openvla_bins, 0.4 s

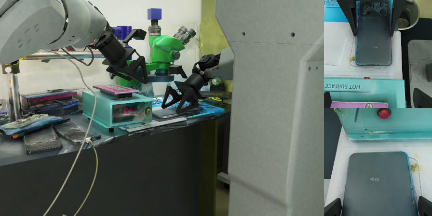R 32 -1 989, -65 69 -32, -57 -16 81, 77. L -74 -86 883, 53 63 57, 60 20 -78, 81. Camera 273, 0 -97 -25

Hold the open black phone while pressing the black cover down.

129 129 127 128 128 128 254 147 136 143 124 130 134 107
